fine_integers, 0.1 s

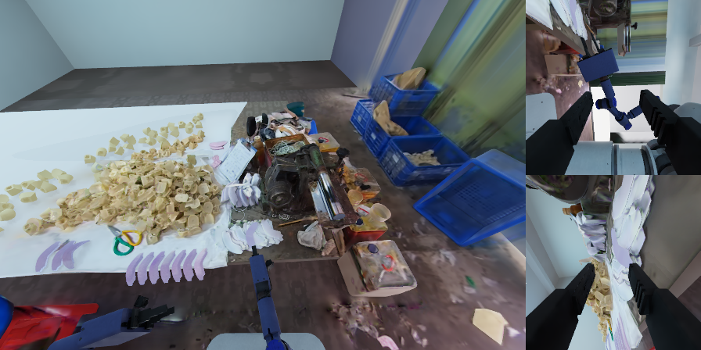R 520 38 43, 93 22 -29, -28 -7 -96, 33. L 339 268 143, 32 -95 0, 0 0 100, 45. Base. Camera 292 1 738, 66 0 -75, 0 -100 -1
51983,3787,4335,-15498,12178,-9100,3284,33864,26788,14301,15589,2521,2571,4487,0,0,0

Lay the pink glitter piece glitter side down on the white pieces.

51202,3561,5130,-15543,12147,-9123,3659,33849,26803,14297,15591,2519,2578,4554,-2,0,5
